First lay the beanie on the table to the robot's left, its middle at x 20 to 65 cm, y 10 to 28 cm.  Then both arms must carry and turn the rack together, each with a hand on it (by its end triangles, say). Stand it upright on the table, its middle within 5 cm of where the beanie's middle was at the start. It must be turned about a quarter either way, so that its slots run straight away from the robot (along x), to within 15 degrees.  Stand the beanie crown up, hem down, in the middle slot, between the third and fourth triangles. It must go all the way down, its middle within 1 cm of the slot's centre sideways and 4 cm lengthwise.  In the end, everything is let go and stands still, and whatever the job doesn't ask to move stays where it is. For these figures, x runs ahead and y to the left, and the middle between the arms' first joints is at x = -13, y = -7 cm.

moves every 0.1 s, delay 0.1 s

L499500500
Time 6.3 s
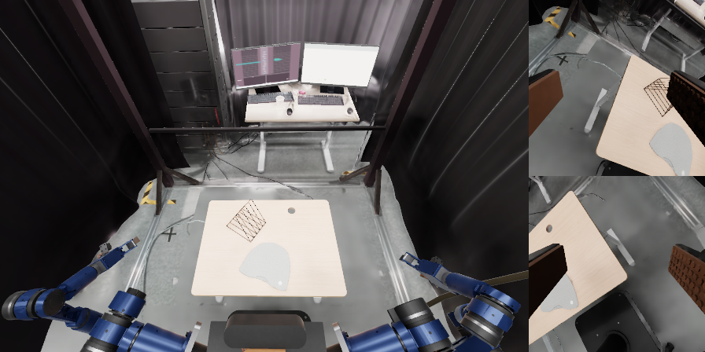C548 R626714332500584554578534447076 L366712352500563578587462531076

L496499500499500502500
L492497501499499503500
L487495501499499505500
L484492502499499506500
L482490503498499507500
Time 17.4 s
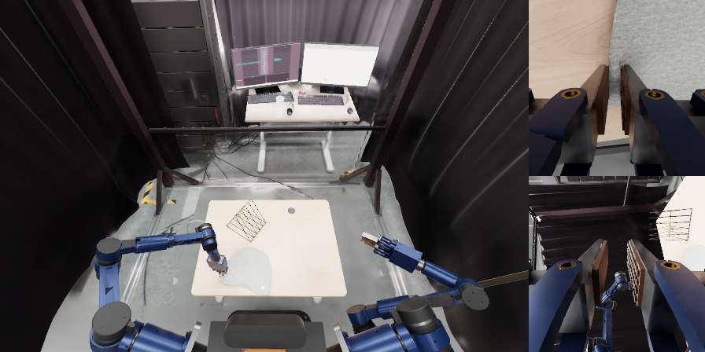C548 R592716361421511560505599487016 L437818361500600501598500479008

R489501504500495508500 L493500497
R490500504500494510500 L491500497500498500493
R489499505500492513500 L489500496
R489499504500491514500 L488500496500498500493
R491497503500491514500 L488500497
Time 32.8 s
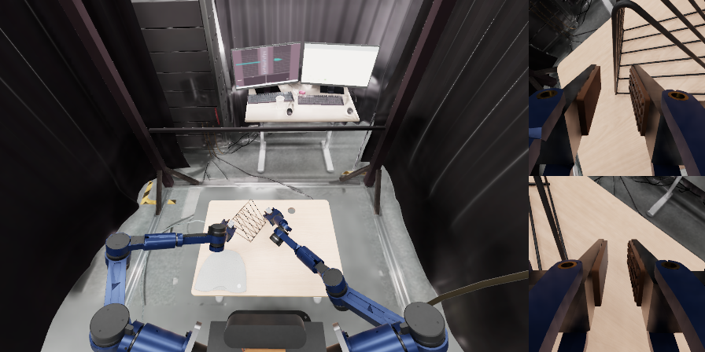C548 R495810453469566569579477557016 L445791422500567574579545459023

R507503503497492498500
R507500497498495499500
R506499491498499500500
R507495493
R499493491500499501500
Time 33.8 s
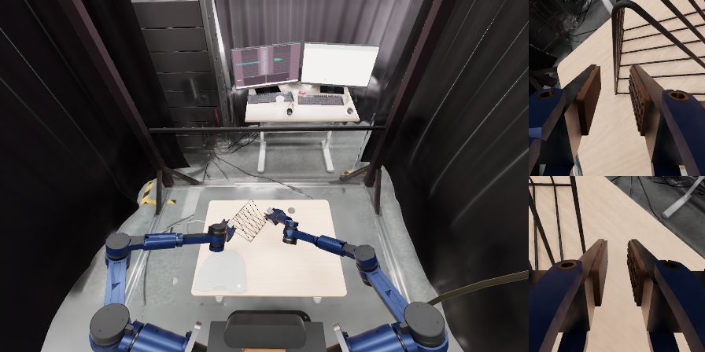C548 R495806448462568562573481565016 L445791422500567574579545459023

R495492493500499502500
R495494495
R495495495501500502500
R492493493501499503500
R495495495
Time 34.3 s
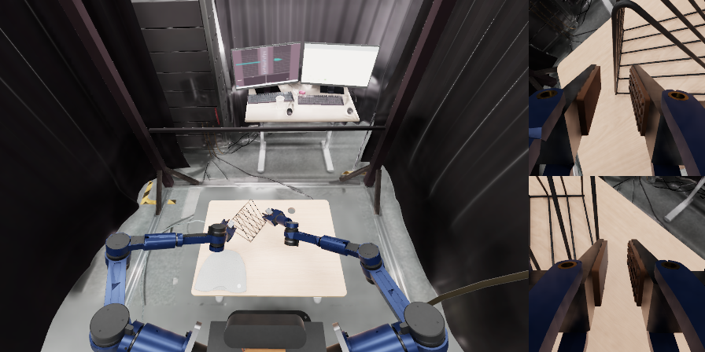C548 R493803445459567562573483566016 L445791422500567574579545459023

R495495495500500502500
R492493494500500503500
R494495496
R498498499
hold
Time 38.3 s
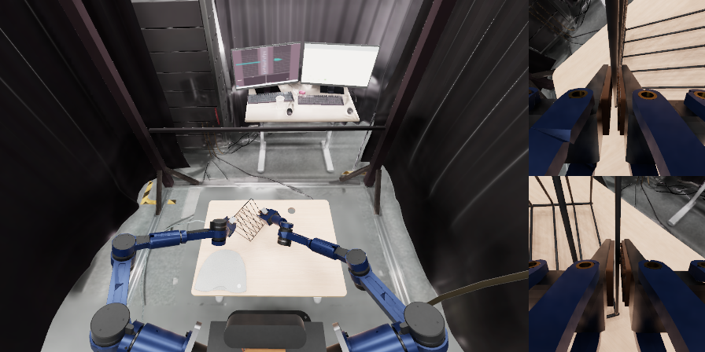C548 R486805447458565564575486564004 L445796430501567574579545458004

R506494496 L503494497
R506497495500503500496 L502497496500502500497
R507499490500504500496 L504499494500503500497
R508499489500504500496 L505500494500504500497
R508500490500503499496 L504500494500503500497
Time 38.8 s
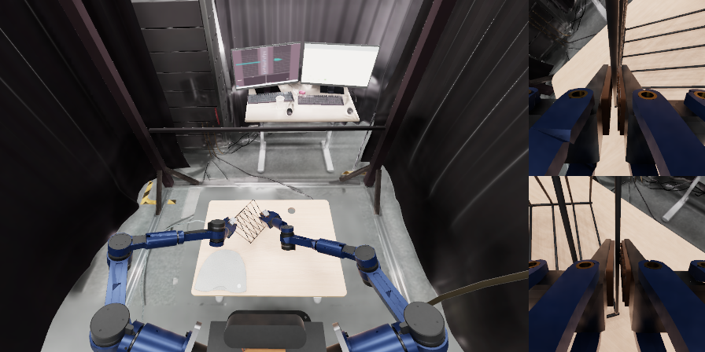C548 R489802442462565566579486560004 L447794428505567574576546454004

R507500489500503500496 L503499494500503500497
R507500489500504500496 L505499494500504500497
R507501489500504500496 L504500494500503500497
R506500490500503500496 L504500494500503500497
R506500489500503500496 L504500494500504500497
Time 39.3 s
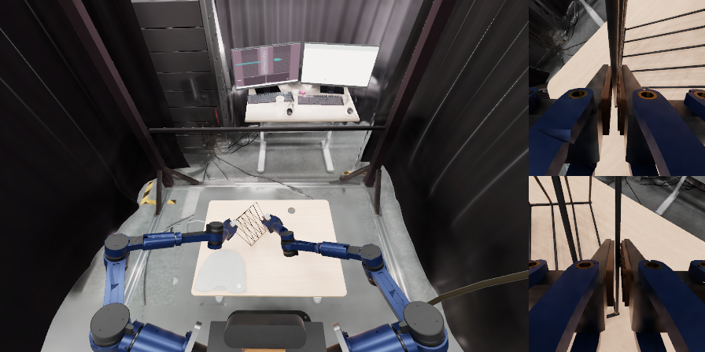C548 R492802436466565568583486554004 L450793424510567574573546449004

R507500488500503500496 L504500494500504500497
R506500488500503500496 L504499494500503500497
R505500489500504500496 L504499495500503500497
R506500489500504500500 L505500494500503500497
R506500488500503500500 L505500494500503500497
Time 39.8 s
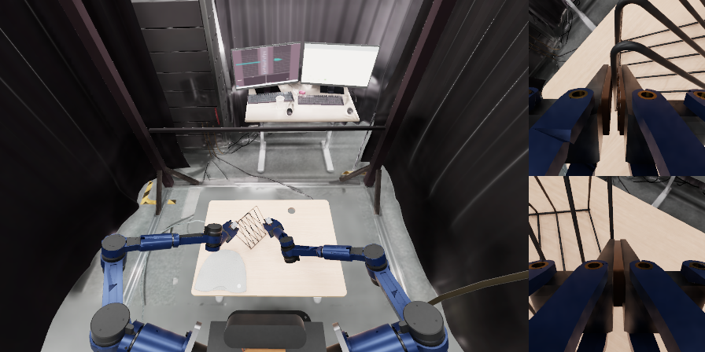C548 R495801430470564571586486549000 L453793421515567573570545444004

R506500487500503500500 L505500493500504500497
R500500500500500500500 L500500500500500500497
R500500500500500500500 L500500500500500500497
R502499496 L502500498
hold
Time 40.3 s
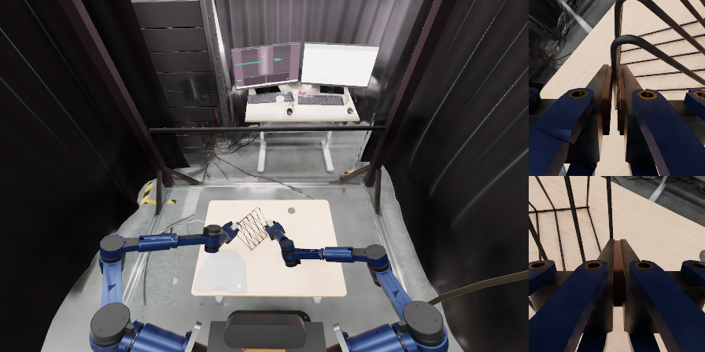C548 R497801427473564572588485546000 L454793420517567573568545442004

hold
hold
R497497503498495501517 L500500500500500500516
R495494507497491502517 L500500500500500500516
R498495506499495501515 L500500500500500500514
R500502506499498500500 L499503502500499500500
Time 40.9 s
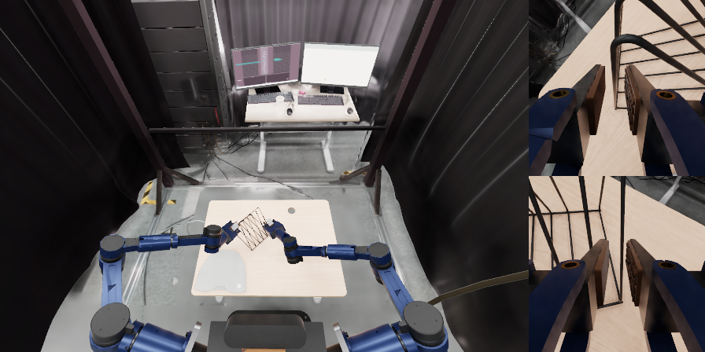C548 R496800428467565568584488553015 L454793419518567572568545442017

R497506506 L498507503501497499500
R497504504 L499506502
R498504504 L500506502500499500500
R498505505 L499506504500498500500
R498505504 L499506503501497499500
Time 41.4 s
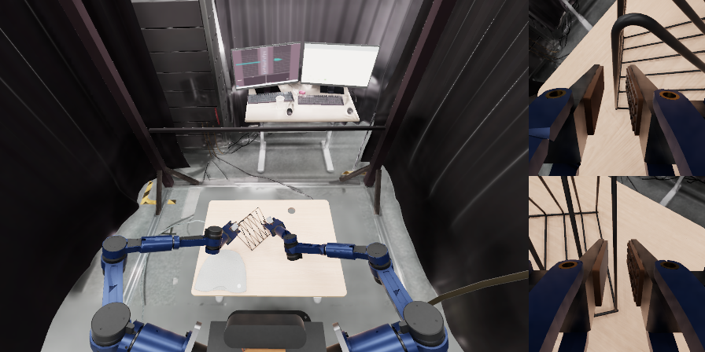C548 R495802431466566567584489554016 L453795421516566574569545444018

R497504503 L499505502
R497503503 L499505502500499499500
R498504503 L499504502500498499500
R498504503 L500504501
R499503502 L500503501500499500500
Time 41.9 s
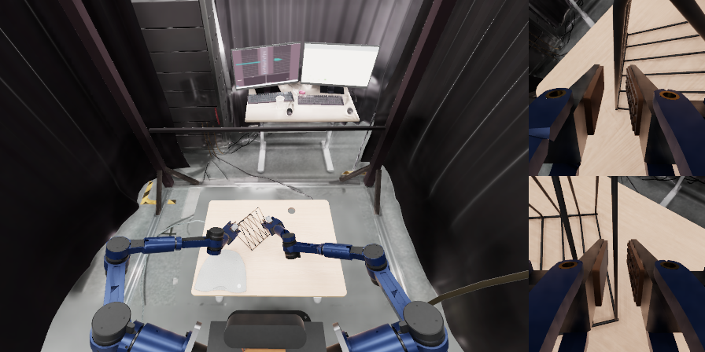C548 R493804433466566567583489554016 L452798422514565575572545447018

R499502502 L499503502
R499502502 L500503502501499500500
R499502501
R499501500500499500484 L501501500500500499482
R500500500500499500484 L500500500500500499482
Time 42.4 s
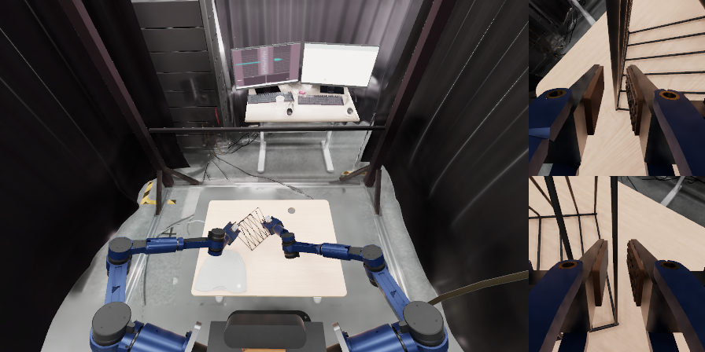C548 R493805434465566567583489554011 L452799423513564576573546449013

R501500500500500500494 L499500500500499500492
hold
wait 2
R500494500 L500494500
R500488500 L500488500
R500491501 L499492501
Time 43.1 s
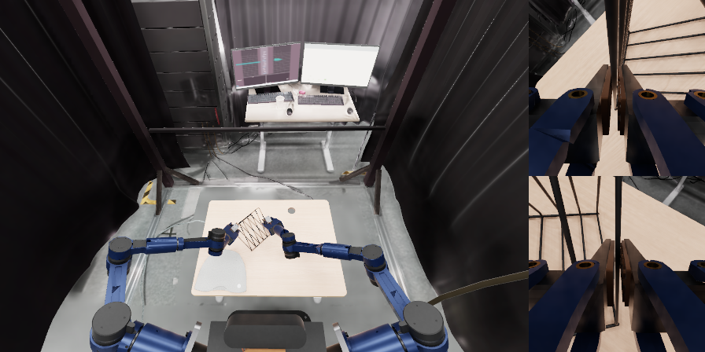C548 R493804434465566566583489555004 L452799422513565575573545449004

R500497501 L500497501
hold
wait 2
R502496496500501500496 L501496498500501500497
R504493492500502500496 L503492496500503500497
R505491492500503500496 L504491495500503500497
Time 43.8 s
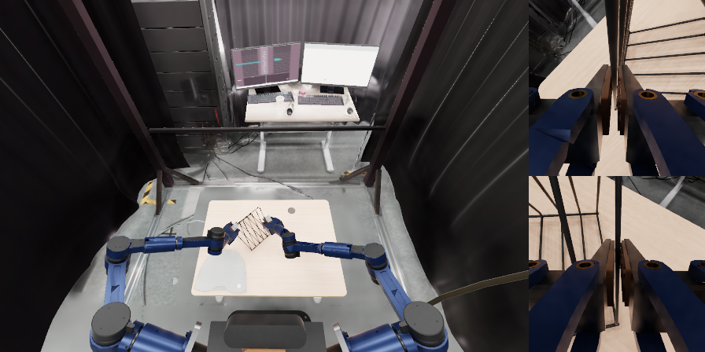C548 R493802432466566567584489554004 L453796422514565575572545448004

R504494495 L502494497
R504498493500502500496 L503497497500502500497
R506499489500503500496 L505499495500504500497
R506500488500504500496 L504500494500504500497
R506500490500503500496 L503500494500503500497
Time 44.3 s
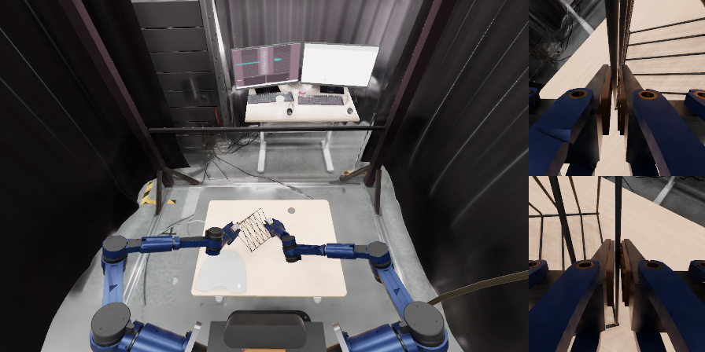C548 R496799428470566569587489549004 L455793420518564574570545444004

R504499489500503500496 L504500494500503500497
R506500488500504500496 L505499494500504500497
R505500487500504500496 L505499493500504501497
R505500490 L504500494500503501497
R504500489500503500496 L504500494500504500497
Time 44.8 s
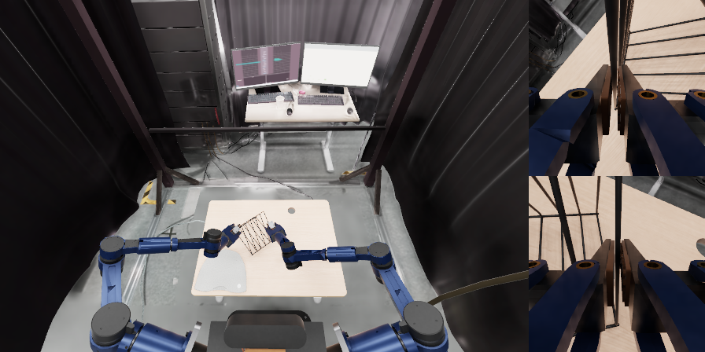C548 R499799422475566571590489543004 L458793416522564573566545440004

R506500488500504500496 L504500494500504500497
R505500487500503500496 L504500494500504500497
R505500490500503500496 L505500494500503500497
R505500490500503500496 L504500494500503500497
R505500488500504500496 L505499494500504500497
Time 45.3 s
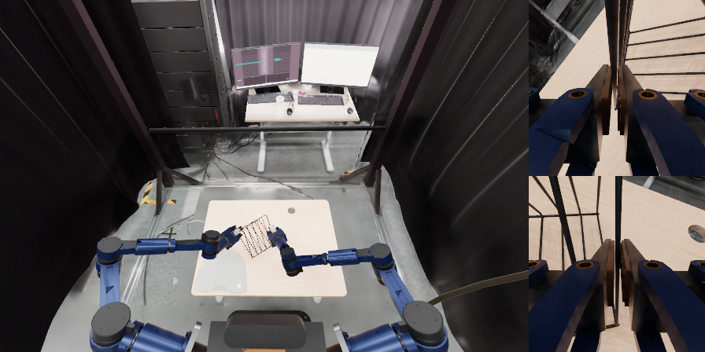C548 R502798416479566572592489537004 L460793413528564571561545435004

R505500487500504500496 L505500494500504501497
R504500489500503500496 L504500495500503500497
R505500490500503500496 L504500494500503500497
R505500488500503500496 L505500493500504500497
R505501487500504500496 L506500493500504500497
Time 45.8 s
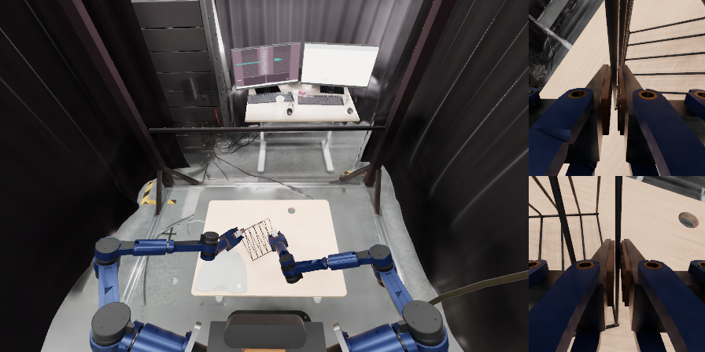C548 R505798410484566574595489530004 L463793410533564569556545431004

R504500489500503500496 L504500495500503500497
R503500489500503500496 L504500495500503500497
R505501488500504500496 L505500494500504500497
R504501486499503500496 L506501493500504500497
R504500489499503500496 L504501494500503500497
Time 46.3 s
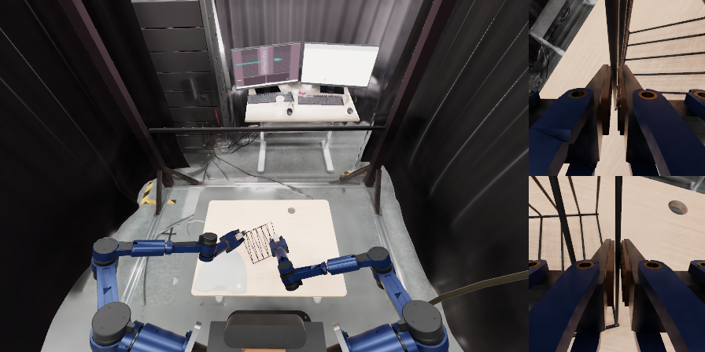C548 R508798404490566575597489523004 L466793406538564567552545427004

R504500490500503500496 L504500495500503501497
R504501488500504500496 L505500494500504501497
R505501487500504500496 L507500493500504500497
R503500489 L505500495500503500497
R504501490500503500496 L505500494500504500497
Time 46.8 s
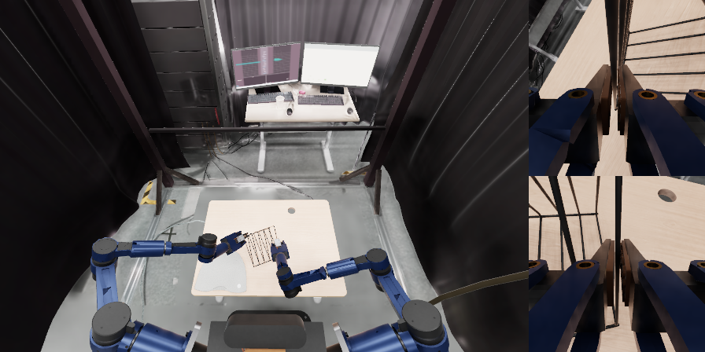C548 R511798398495566575598489517004 L469793403542564564546545424004

R505501488500504500496 L505500493500504500497
R504501486500504500496 L505501494500504500497
R504501490500503500496 L505501495500503500497
R503501489500503500496 L505501495500503500497
R505501488500504500496 L506501493500504500497
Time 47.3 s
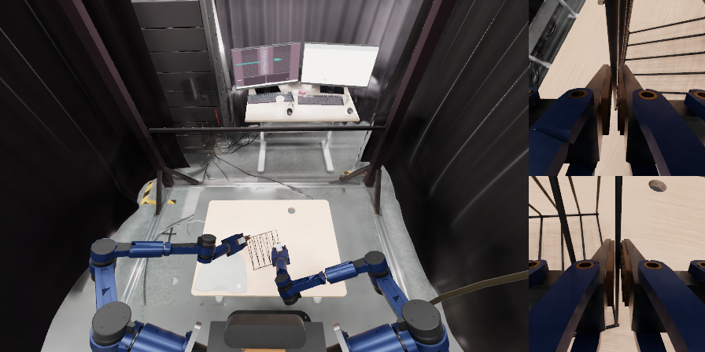C548 R513799392500566575599489510004 L472793400546564561541545421004

R504501487500503500496 L506501493500504501497
R503500489500503500496 L505500495
R504501489500503500496 L505500495500503500497
R504501488500503500496 L506501493500504500497
R504501487499504500496 L506501493500504500497
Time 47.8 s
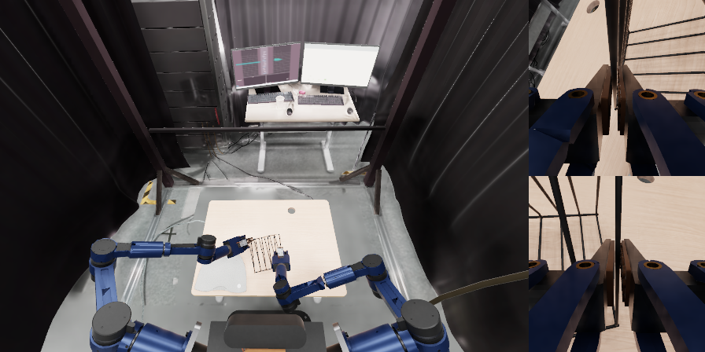C548 R516799385505565575599489503004 L476793396550565558535546418004

R503501489499503500496 L505501494500503500497
R503501490500503500496 L505501495500503500497
R504501488500504500496 L507501493500504500497
R504501488500503500496 L506501493500504500497
R503501489500503500496 L505500494500503500497
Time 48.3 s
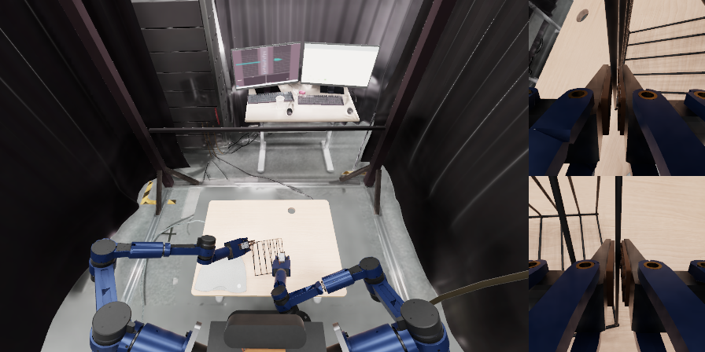C548 R518799379510566575599489496004 L479793393554565554530545416004

R503502490 L504501495500503500497
R502502491500502500496 L504502496
R503503492500503500496 L504503496500502500497
R502503493 L504502496500502500497
R501502494500502500496 L503502497500502500497
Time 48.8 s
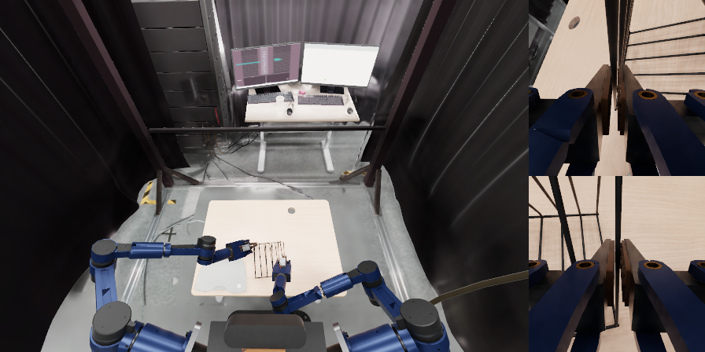C548 R520800374513566574599490491004 L481794390557565551526546415004

R502502494 L503502497
R501501496 L501501498500501500497
R501503498 L501503499
R500504499 L500504500
R500504499500501499496 L501504499
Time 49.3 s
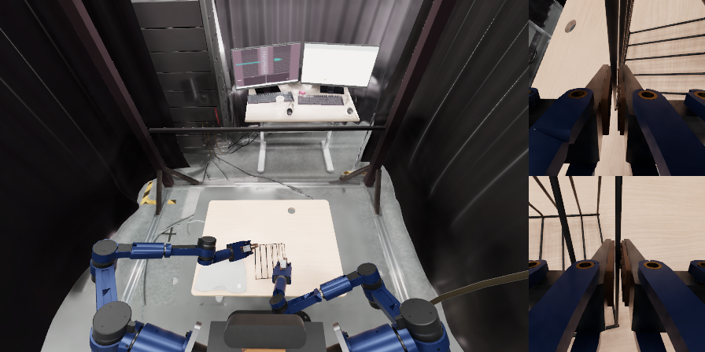C548 R521801372515565574599490489004 L482795389558564550524546414004

R500504499 L500504499
R500504499 L500504499
R500503499 L501503500
R500503499 L500503500
R501503500 L500503500500501500497
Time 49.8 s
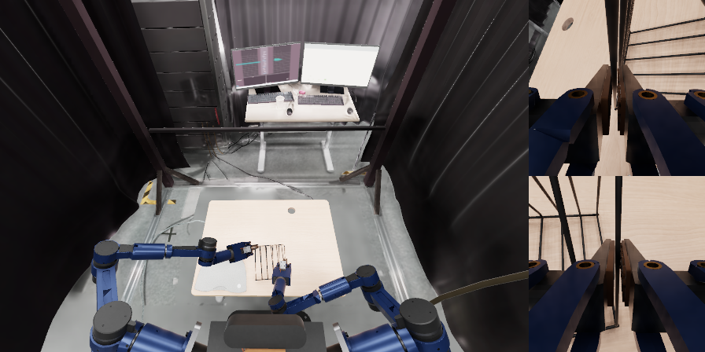C548 R521803372516565574599489488004 L483797389558564550524545414004

R500502500 L500503499
R500502500 L500503500
R501502499 L500502500
R501502499 L500502499
R500503500 L500503500
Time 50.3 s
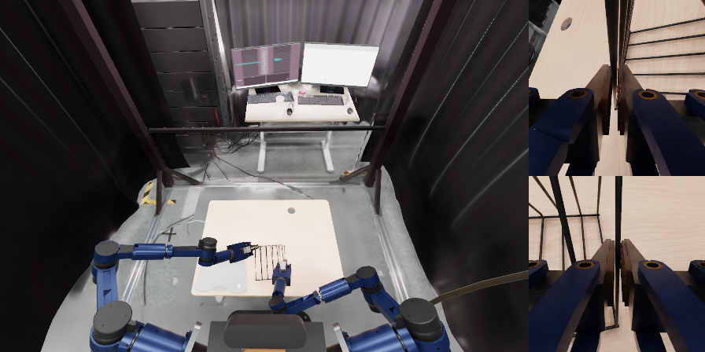C548 R521804372516565574599490488004 L483798389558564550523545414004

R500503500 L500503500
R500502499 L500502499
R500502499 L500502500
R500503499 L500503500
R501502499
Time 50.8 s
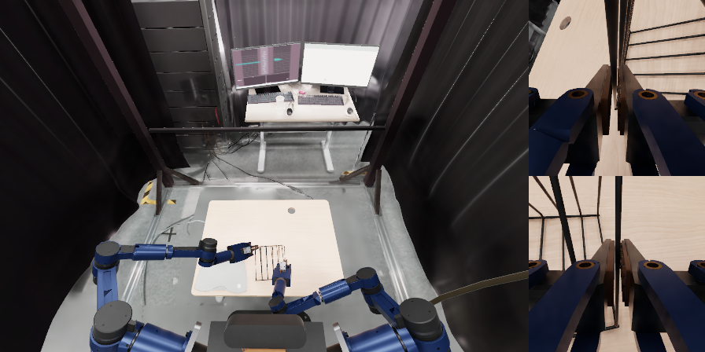C548 R521805372516565574599489489004 L483799389558564550524545414004

hold
hold
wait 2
R500501500499501500514 L501500499500501501517
R500501500499501500513 L500500500500501501517
R500501500500500500511 L500500500500500500514
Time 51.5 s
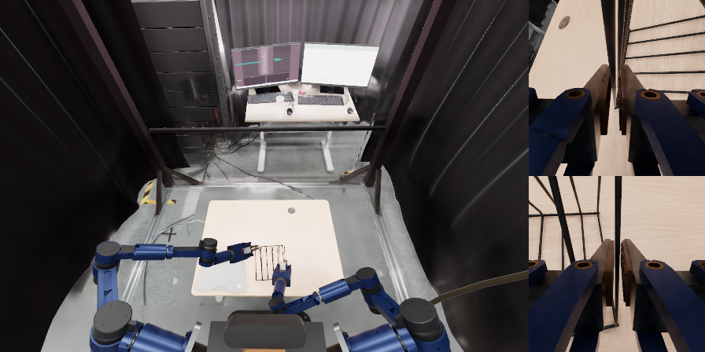C548 R521806371516566574599488488010 L483800389558565549523545414011

hold
hold
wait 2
R499496495 L497496497
R498492491 L493492494
R497491490 L492491493
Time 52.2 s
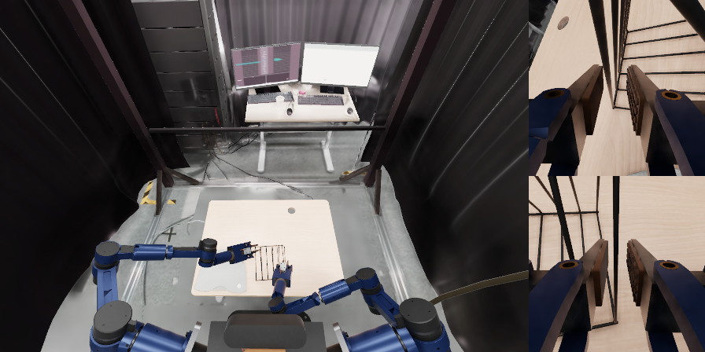C548 R521805370516566574599488488015 L482799388558565549523545414019

R497491490 L491491494
R497491490 L492491494
R497491490 L492492495
R498494494 L495495497
R502495495500499500500 L495494496
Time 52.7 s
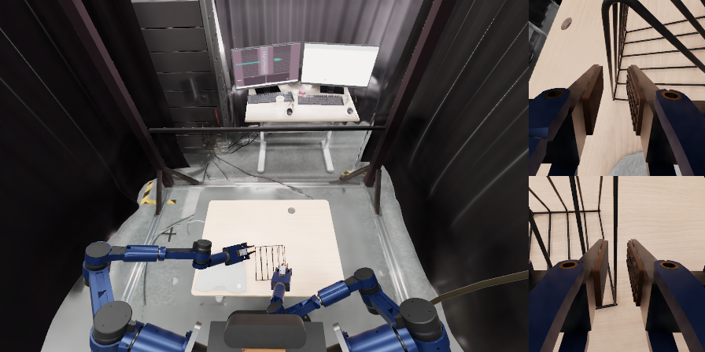C548 R520801365516566573599488488015 L478795384558565549523545414019

R507494494500498500500 L493492494
R509496496500497501500 L490496500498496499500
R511499500 L488501506495492499500
R511500500500498499500 L490501506495493499500
R509500500 L492503508496493498500
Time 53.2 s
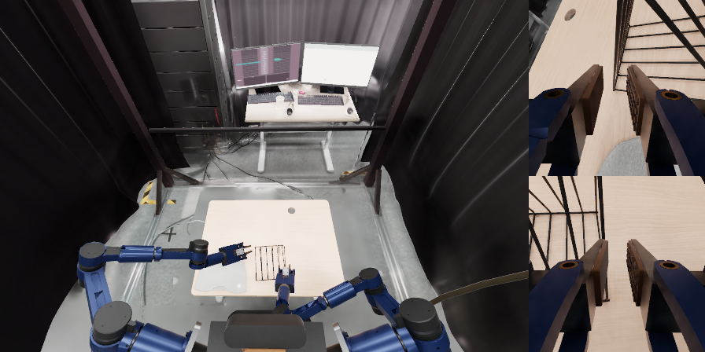C548 R523798363513566574599489492015 L474793384556566550529541413019

R510501501500498500500 L492506510495491498500
R509500501 L492506509494491499500
R507500501 L495503506496494499500
R507500501500498500500 L494504507497494498500
R509500500 L492506508495491498500
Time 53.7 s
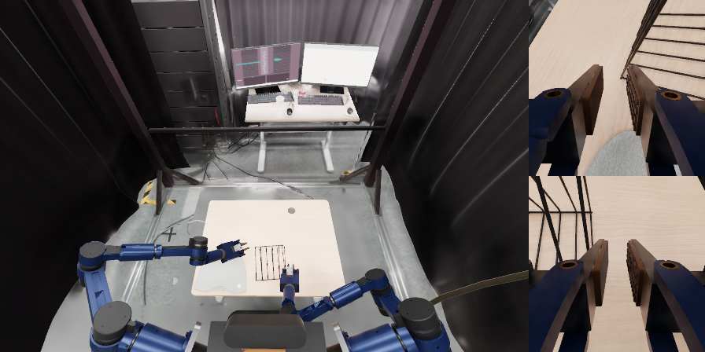C548 R527798363511566575599489495015 L469795389550569552543533416019

R511500500499498500500 L492506509495491498500
R506500501 L495504506497494499500
R507500501500499500500 L494504506496493499506
R509500501501498500500 L492506507495491498506
R511500501500498499500 L491506509495490498500
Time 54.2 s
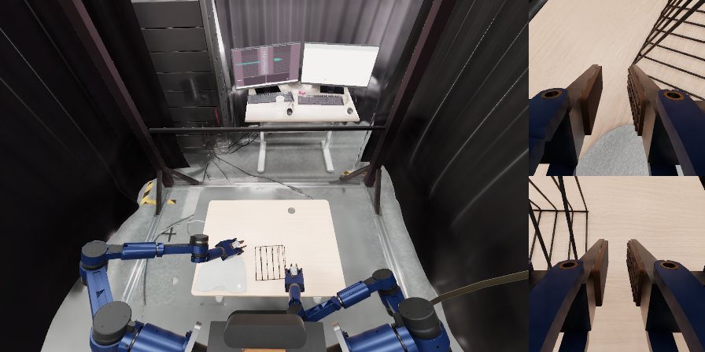C548 R531798364508566575599490499015 L465798393544572553556524421022

R507500500 L495503505497494499500
R506500501500499500500 L495503504497494498506
R508500501500498500500 L492506507495491497506
R510500501500498500500 L492506507495491498500
R506500500 L496503504497494499500
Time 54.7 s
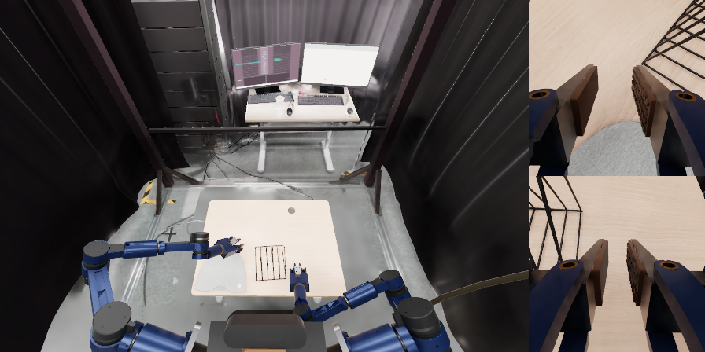C548 R536797364506566575599489502015 L461801396539575554569515429028

R507500500500499500500 L496503504497495499506
R507500500500498500500 L494504505496493498506
R508500500 L494504505497492498500
R507500501500499499500 L494504504497493499500
R504500501 L497502502498496499500
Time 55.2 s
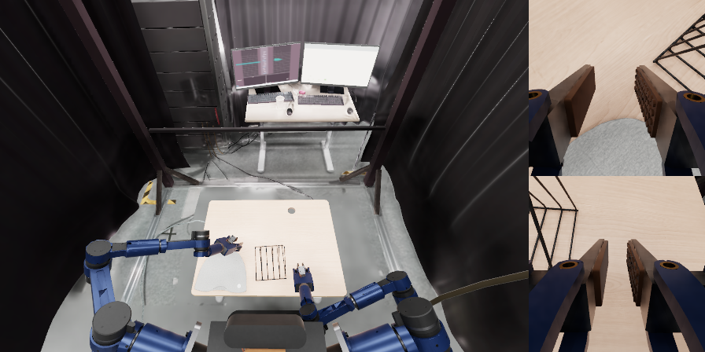C548 R539797364504566575599489504015 L458803399534577554578509438032

R504500500500499500500 L497501502498496499506
R505500500 L496503503497495499506
R506500501500499500500 L496503504498495499505
R505500501 L496502502498495499500
R505500500500499500500 L497502502498496499500
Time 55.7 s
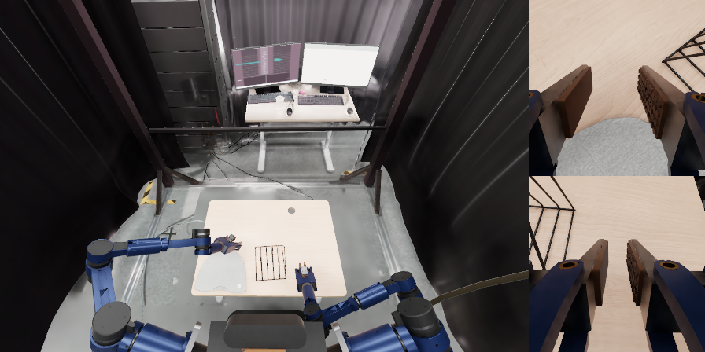C548 R541797364502566575599489506015 L455804400531579553583505445037

R504500500 L497502502498496499500
R504500500 L497502502498496499500
R502500500
R502500500500499500500 L499501501499498499500
R503500500 L498501501499497499500
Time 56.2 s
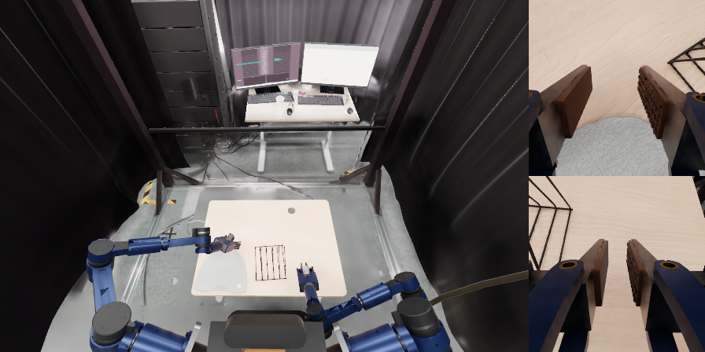C548 R543797364501566575599490507015 L454805401529580552586502450037

R503500500 L498501501
R502500500 L498501501499498499500
R502500501500499500500 L498501501499497499500
R503500501 L498501501499497500500
R503500500 L498501501499498500500
